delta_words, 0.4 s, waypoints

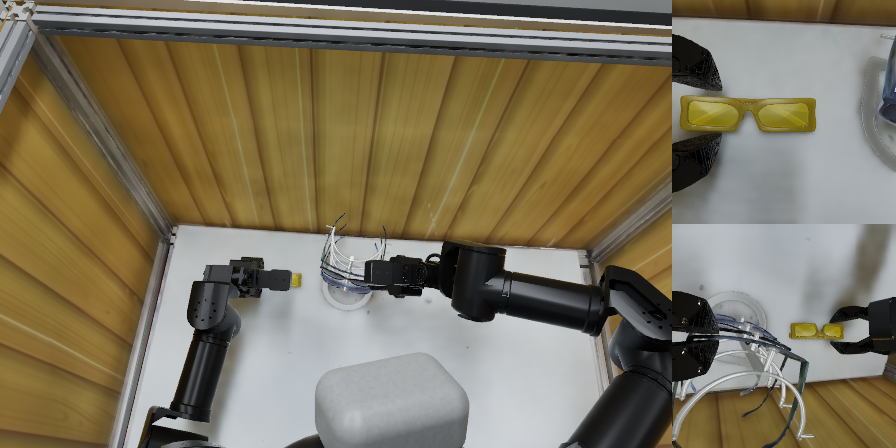R 94 1100 416, -47 83 31, 5 -32 94, 4. L -179 1247 468, 17 92 34, -5 36 -93, 43. Camera 1270, 1 89 45, 100 -1 0

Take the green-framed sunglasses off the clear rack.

R left 2 up 14 near 3 tipaway 0 close 4 L left 4 up 17 near 7 tipaway 0 open 1
